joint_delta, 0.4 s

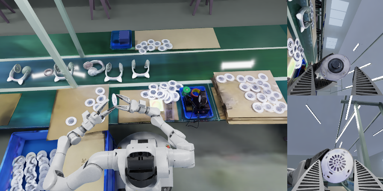R joints -43 -11 -53 -53 63 41 69, 467 182 297, 6 85 53, 100 -7 1, 82. L joints 114 57 -25 -104 -145 50 -22, 440 227 295, 68 -72 13, 2 19 98, 104. Camera -194 -31 1414, 53 1 -85, -2 -100 -3

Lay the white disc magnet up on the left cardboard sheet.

R500500500500500500500499 L475512526487487474514501
